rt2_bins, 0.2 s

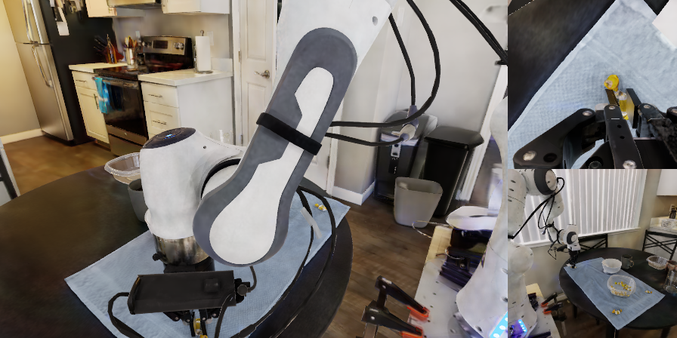R 427 324 35, -2 -2 -100, 78 63 -2, 13. Camera 130 571 502, 53 -74 -41, -82 -58 -1

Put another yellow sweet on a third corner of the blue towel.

0 128 129 124 128 128 128 244
